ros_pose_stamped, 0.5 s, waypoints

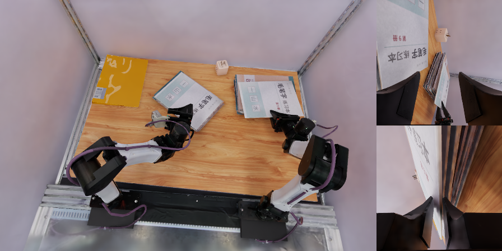R 435 -372 72, 91 8 -41, -41 -3 -91, 16. L 371 35 149, 96 1 -28, 28 -16 95, 60. Camera -42 17 921, 41 1 -91, 7 -100 2
right_pose: {position: {x: 0.4351, y: -0.3720, z: 0.0722}, orientation: {x: -0.618, y: 0.569, z: -0.365, w: 0.401}}
right_gripper: {position: 0.0160}
left_pose: {position: {x: 0.3713, y: 0.0350, z: 0.1490}, orientation: {x: 0.607, y: 0.521, z: 0.460, w: 0.386}}
left_gripper: {position: 0.0599}

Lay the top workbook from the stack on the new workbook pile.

right_pose: {position: {x: 0.4368, y: -0.3753, z: 0.1136}, orientation: {x: -0.599, y: 0.553, z: -0.391, w: 0.427}}
right_gripper: {position: 0.0000}
left_pose: {position: {x: 0.3589, y: -0.0330, z: 0.1706}, orientation: {x: 0.635, y: 0.502, z: 0.416, w: 0.415}}
left_gripper: {position: 0.0716}
